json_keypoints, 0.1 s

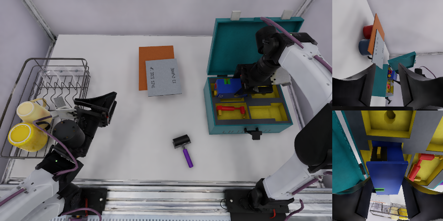R 379 -258 135, 15 -1 -99, -99 -4 -15, 56. L 294 177 187, 98 -17 -12, 8 -22 97, 45. Camera -1 0 728, 43 0 -90, 1 -100 0
{"right": {"points": [360.1, -256.2, 253.8, 416.2, -256.4, 141.1, 341.0, -259.4, 129.4]}, "left": {"points": [176.6, 197.3, 201.1, 296.6, 170.1, 218.3, 291.5, 184.7, 155.4]}}

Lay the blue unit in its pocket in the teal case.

{"right": {"points": [370.3, -255.4, 235.1, 411.5, -255.7, 118.5, 351.7, -258.5, 112.9]}, "left": {"points": [176.6, 197.3, 201.1, 296.6, 170.2, 218.0, 291.5, 184.6, 155.8]}}
